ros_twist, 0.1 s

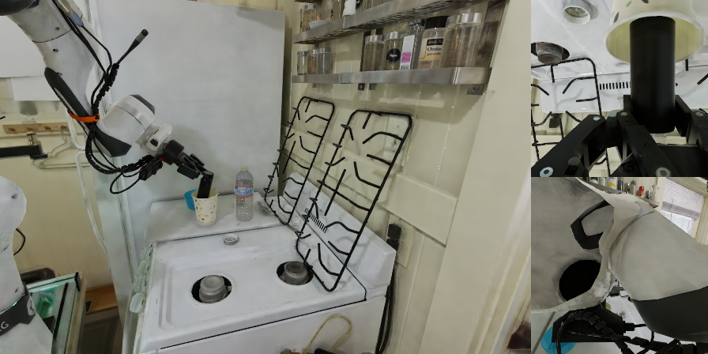R 482 281 202, 71 -37 -60, 45 89 -1, 38. Camera 256 -550 508, 44 83 -34, 89 -46 2

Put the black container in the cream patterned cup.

twist: {linear: {x: -0.006, y: 0.001, z: -0.098}, angular: {x: 0.00, y: 0.00, z: 0.00}}
gripper: {position: 0.000}
